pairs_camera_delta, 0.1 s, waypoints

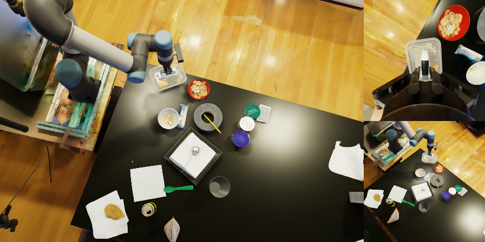R -80 -273 1378, -1 25 97, 24 94 -24, 27. Camera 1405, 0 -26 -97

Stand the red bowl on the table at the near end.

position x=+1 y=-6 z=-23 rotation rx=-0.4 ry=+0.2 rz=+0.0
